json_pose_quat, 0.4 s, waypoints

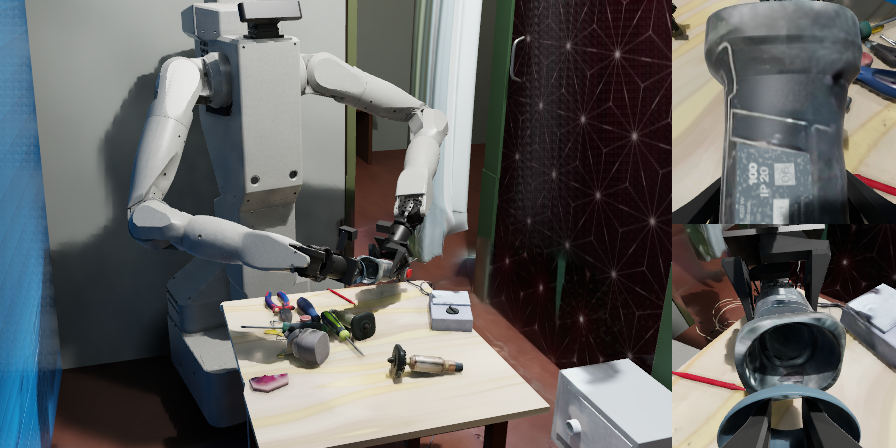R 497 67 148, -36 83 -43, 92 39 -3, 19. L 448 171 105, 40 -72 -57, -88 -48 -1, 64. Camera 1925 -765 881, -83 45 -34, 48 88 0
{"right": {"position": [0.497, 0.067, 0.148], "rotation": [0.452, -0.473, -0.701, -0.284], "gripper": 0.019}, "left": {"position": [0.448, 0.171, 0.105], "rotation": [0.233, 0.763, -0.452, 0.399], "gripper": 0.064}}

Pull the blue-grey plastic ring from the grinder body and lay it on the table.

{"right": {"position": [0.555, 0.027, 0.137], "rotation": [0.381, -0.559, -0.687, -0.265], "gripper": 0.050}, "left": {"position": [0.448, 0.171, 0.101], "rotation": [0.190, 0.811, -0.373, 0.409], "gripper": 0.023}}
